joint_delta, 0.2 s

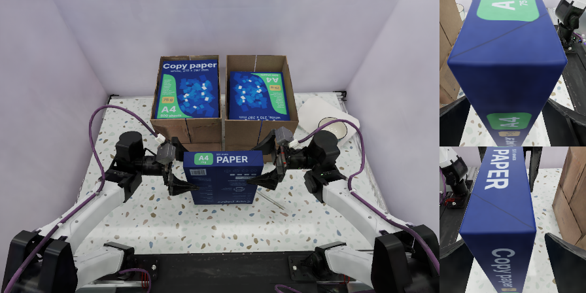R joints 13 72 36 36 -77 0, 238 -74 243, -1 100 0, 100 1 -1, 86. L joints -14 71 38 10 74 21, 235 79 208, 1 -99 -11, -100 -1 2, 86. Camera -80 -1 851, 54 1 -84, 0 -100 -2

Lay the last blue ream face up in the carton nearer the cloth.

R500500499501500502501 L501500504503505499501
